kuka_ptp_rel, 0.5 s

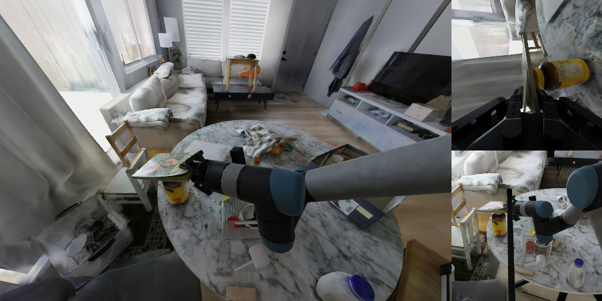R joints -170 -50 104 -212 -81 90, 722 305 204, 87 32 -37, -37 -6 -93, 21. Camera 436 405 517, 59 -50 -63, -61 -79 5

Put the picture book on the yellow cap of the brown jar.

PTP_REL {A1 0.01, A2 -0.05, A3 0.01, A4 0.03, A5 -0.01, A6 0.00}
GRIP(0.4)
